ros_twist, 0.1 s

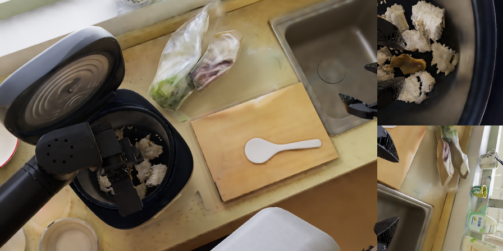R 384 -445 188, 77 30 -57, 39 -92 3, 92. L 420 119 69, 8 0 -100, 1 100 0, 49. Camera 161 51 1060, 28 -12 -95, -38 -93 0

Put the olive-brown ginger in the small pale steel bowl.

right_twist: {linear: {x: 0.000, y: 0.000, z: 0.000}, angular: {x: 0.00, y: 0.00, z: 0.00}}
right_gripper: {position: 0.092}
left_twist: {linear: {x: 0.002, y: 0.003, z: -0.006}, angular: {x: 0.00, y: 0.00, z: 0.00}}
left_gripper: {position: 0.046}
